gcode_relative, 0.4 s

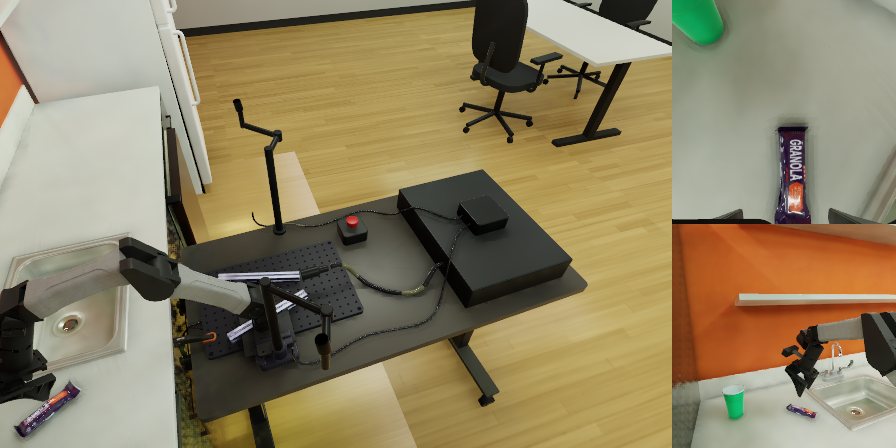R 518 69 224, 39 30 -87, 59 -80 -1, 73. Camera -8 646 1117, -21 -69 -70, -96 29 0

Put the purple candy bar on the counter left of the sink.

G91 G1 X0.0 Y0.1 Z0.7 A0.0 B0.0 C0.0 S74.0
